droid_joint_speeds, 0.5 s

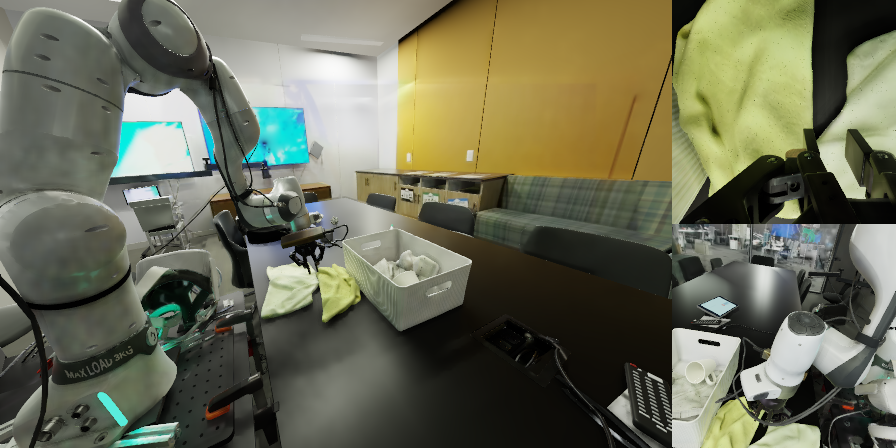R joints 37 19 -7 -139 -21 166 -23, 446 255 111, 17 -5 -98, -94 28 -18, 26. Camera 266 -441 509, 36 88 -30, 92 -39 -6

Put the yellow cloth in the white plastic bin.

[0.04, 0.41, -0.09, 0.14, -0.06, 0.28, 0.08, 0.70]
